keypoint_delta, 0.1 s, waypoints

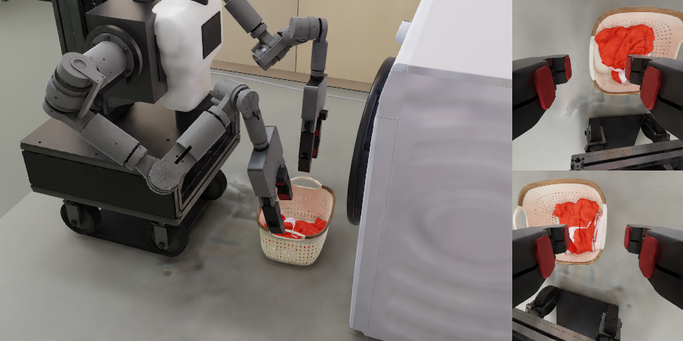R 78 1134 1435, 22 95 21, -23 26 -94, 106. L 178 1130 1711, -6 98 -17, -33 -18 -93, 106. Camera 1372, 0 56 83, 100 0 0

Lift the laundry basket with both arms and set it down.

done
